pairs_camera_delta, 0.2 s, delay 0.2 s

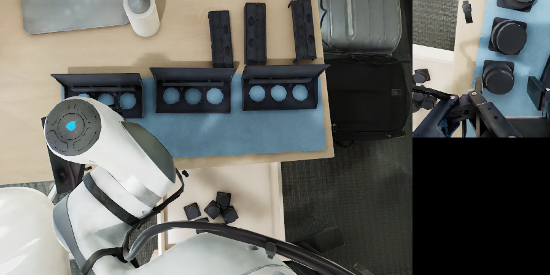R -176 12 741, -5 7 100, -23 -97 6, 57. Camera 793, 4 -7 -100

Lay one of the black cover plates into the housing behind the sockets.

position x=+36 y=-31 z=-63 rotation rx=+1.7 ry=+0.4 rz=-14.2 grip=+2
